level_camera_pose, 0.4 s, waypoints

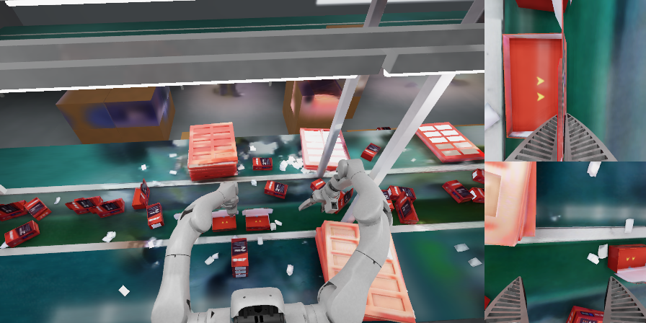R 357 1124 687, -25 96 9, -97 -25 -6, 118. L -83 1260 737, -1 99 15, -9 -15 98, 3. Camera 1324, -1 73 68, 100 2 0
R589781422475596509403475494118 L479815434499599515491485598003

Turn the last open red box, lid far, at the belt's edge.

L479818434499599514493486599000
